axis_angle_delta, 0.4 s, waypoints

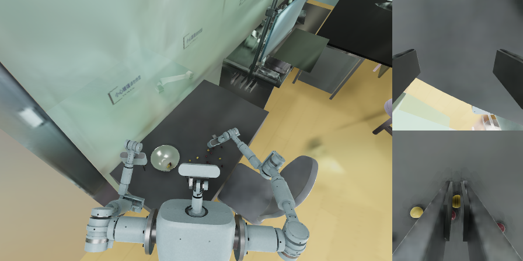R 721 -110 30, 33 19 -93, 51 -86 0, 8. L 443 415 110, -4 0 -100, 1 -100 0, 88. Camera -125 16 1444, 56 1 -83, 6 -100 3

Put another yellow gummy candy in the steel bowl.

right position: -7.3 10.2 6.0; rotation: 0.22 -0.22 0.95 12.0; gripper: 0.0
left position: 0.0 0.0 0.0; gripper: 8.8
